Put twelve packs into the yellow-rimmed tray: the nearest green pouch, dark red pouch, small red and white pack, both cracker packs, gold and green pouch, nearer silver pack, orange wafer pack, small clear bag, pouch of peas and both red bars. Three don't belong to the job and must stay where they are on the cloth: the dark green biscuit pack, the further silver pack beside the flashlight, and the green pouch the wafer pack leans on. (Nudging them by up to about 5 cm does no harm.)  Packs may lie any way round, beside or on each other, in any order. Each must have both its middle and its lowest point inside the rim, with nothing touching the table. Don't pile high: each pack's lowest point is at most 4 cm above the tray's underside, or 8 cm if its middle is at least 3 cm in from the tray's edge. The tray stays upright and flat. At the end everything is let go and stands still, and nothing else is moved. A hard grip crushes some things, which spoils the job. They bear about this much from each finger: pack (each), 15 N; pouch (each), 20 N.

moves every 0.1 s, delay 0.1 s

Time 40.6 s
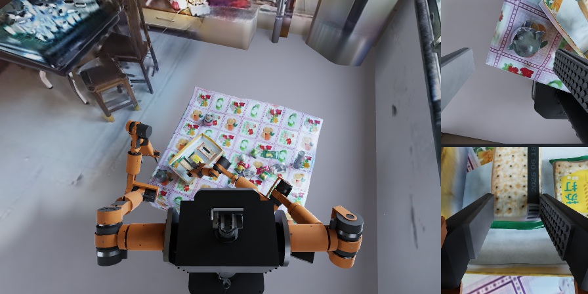C561 R440847403453577544569501573042e548779330 L391805393499600498600501501072e387778342

R500506500
R499507500
R500504500500500499514
R500501499500500500509
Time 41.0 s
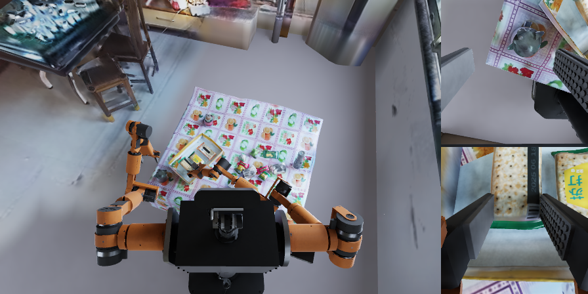C561 R440849403453577544569500573048e547780330 L391805393499600498600501501072e387778342

R500500500500500500506
hold
hold
hold
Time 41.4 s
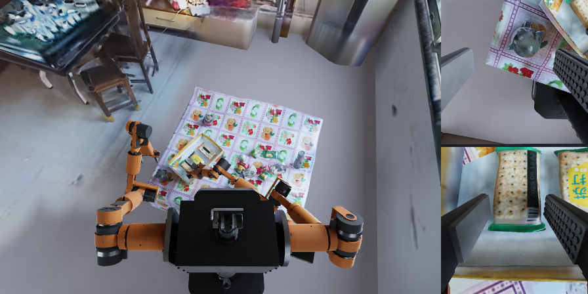C561 R440849403453577544569500573051e547780330 L391805393499600498600501501072e387778342

R500495500
R500489500
R499486500
R500485500
